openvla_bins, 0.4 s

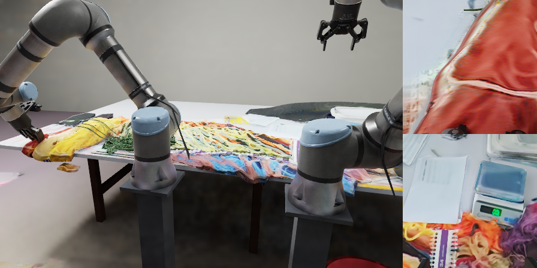R 488 -302 959, 15 71 69, 96 7 -27, 88. L -734 38 1216, 19 69 70, 92 12 -37, 32. Camera 425, 0 -95 -31

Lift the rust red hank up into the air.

128 128 128 128 128 128 255 128 109 122 128 128 127 0
